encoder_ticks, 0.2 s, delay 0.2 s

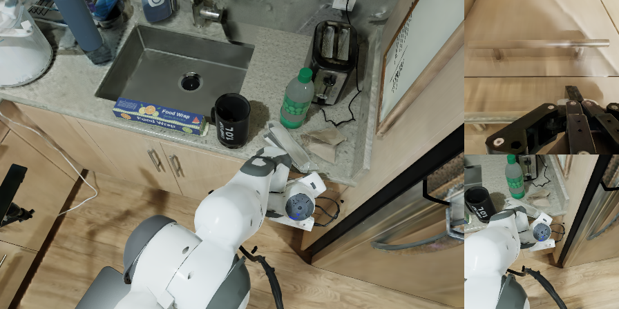R joints -5 49 -3 -97 74 168 -90, 725 -133 -102, 51 10 -85, -20 98 0, 1. Camera 274 -125 942, 39 20 -90, 46 -89 0
1988,2609,2013,940,2889,3962,1022,1

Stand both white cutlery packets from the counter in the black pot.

2155,2498,1821,810,2703,3886,1408,21
